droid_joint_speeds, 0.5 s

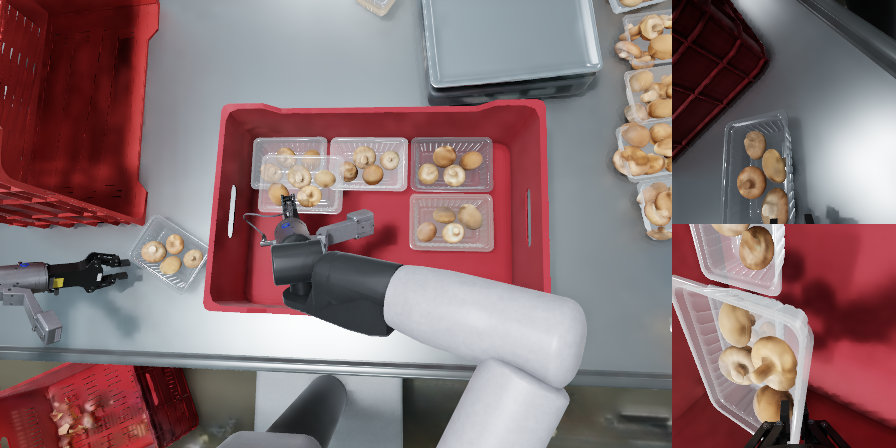R joints 98 27 -120 -102 -120 -42 3, 478 3 117, 49 31 -82, -86 3 -51, 7. L joints -34 82 61 -78 0 -56 -41, 352 370 76, 17 -62 -77, -73 44 -52, 25. Camera 304 -201 937, 17 12 -98, 2 -99 -12

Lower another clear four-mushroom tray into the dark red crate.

[-0.38, -0.21, 0.06, 0.00, 0.13, -0.14, 0.45, 0.94, 0.00, 0.00, 0.00, 0.00, 0.00, 0.00, 0.00, 0.63]
